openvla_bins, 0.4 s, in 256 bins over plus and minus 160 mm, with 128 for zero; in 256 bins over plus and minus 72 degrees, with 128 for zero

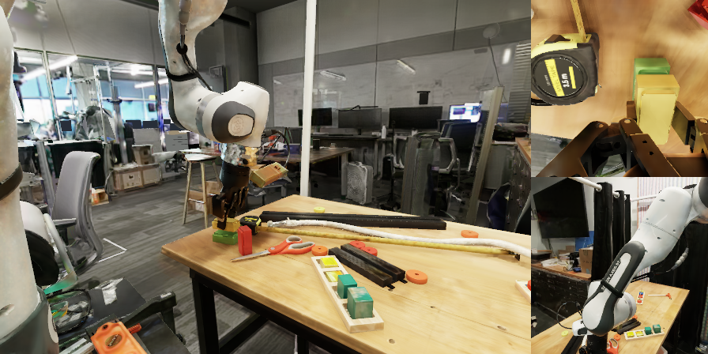R -101 117 746, -21 93 31, -42 20 -89, 32. Camera 315, -3 -98 -20

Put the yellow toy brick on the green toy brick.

128 138 129 128 128 128 0
